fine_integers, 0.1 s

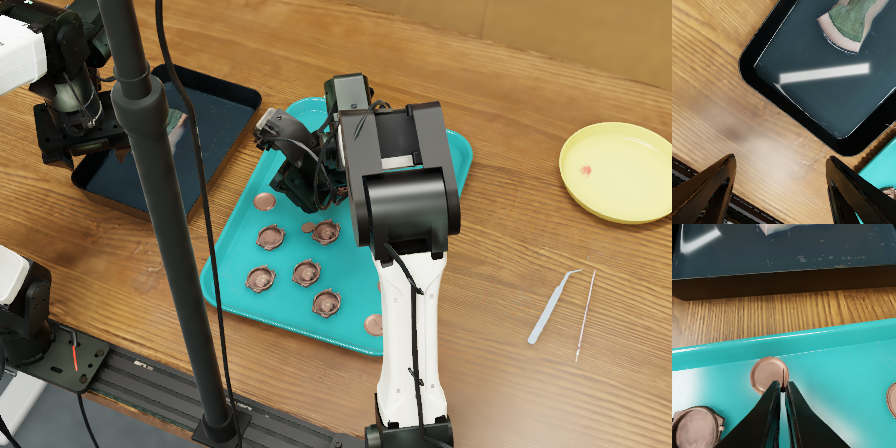R 338 60 43, 6 69 -72, 100 -8 0, 2. L 218 259 143, 12 10 -99, 61 -79 0, 58. Camera -343 -303 999, 55 22 -81, 38 -93 0
33845,5995,4305,-18575,-17081,-7491,203,21814,25883,14332,-29175,-9880,-2209,5808

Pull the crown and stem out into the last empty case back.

33220,6117,2493,-18817,-17127,-7044,0,21592,26925,14703,-29309,-9217,-2731,5774
